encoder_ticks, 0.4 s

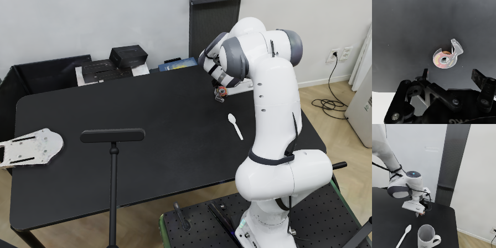R joints -4 40 -3 -111 53 173 -58, 673 -138 81, 41 0 -91, 0 100 0, 88. Camera -356 381 1183, 60 -19 -77, -30 -95 0
2001,2504,2009,781,2647,4021,1392,88

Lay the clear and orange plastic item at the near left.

2039,2558,1982,828,2652,4039,1476,88
